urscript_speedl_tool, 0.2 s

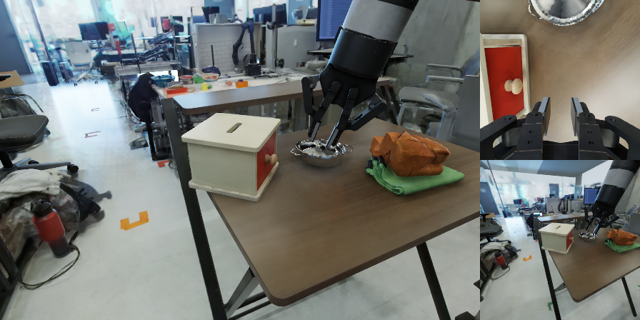R 137 167 418, -25 96 10, 89 27 -37, 22. Camera 286, -1 45 89, 100 3 0

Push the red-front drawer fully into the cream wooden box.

speedl(in_tool([0.002, -0.002, 0.003, -0.01, 0.01, -0.01]), a=5)
rq_move(190)
